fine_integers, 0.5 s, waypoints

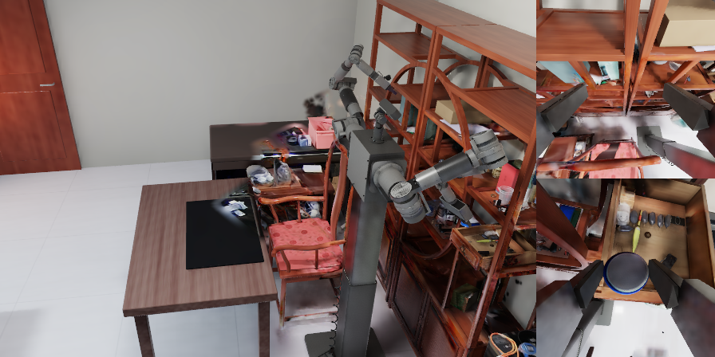R 397 -241 137, 59 -2 -80, 14 -98 12, 45. L 259 489 551, 78 -4 -62, -2 -100 3, 80. Camera -816 -1905 1428, 13 86 -50, 99 -15 0
39749,-24114,13651,29032,2708,9525,4451,25868,48857,55144,27947,-142,13518,7988

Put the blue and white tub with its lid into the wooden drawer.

48043,-29425,9651,29330,1845,11848,3335,25859,48892,55116,27944,-132,13506,7988
